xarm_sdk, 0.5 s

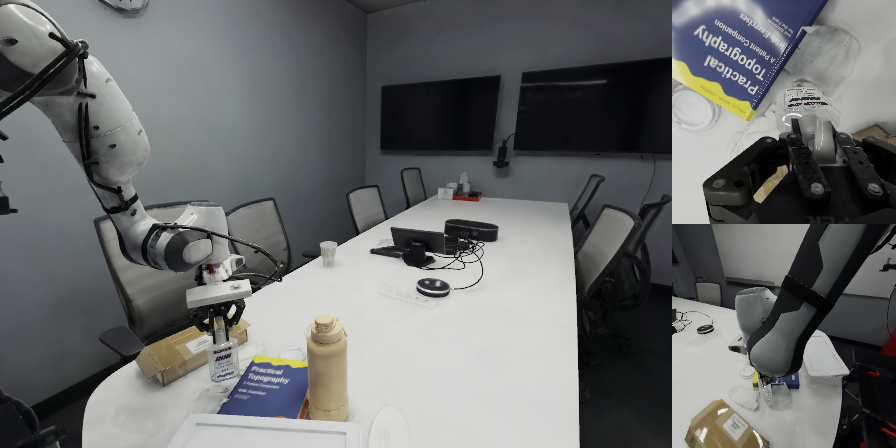R 554 113 148, 1 1 -100, -83 56 0, 27. Camera 111 -532 638, 81 53 -26, 55 -84 -1
arm.set_servo_cartesian([553.6, 112.7, 148.1, -179.9, 1.1, -124.2])
arm.set_gripper_position(259)

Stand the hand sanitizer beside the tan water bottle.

arm.set_servo_cartesian([546.7, 109.3, 155.6, -179.8, 0.0, -123.9])
arm.set_gripper_position(0)
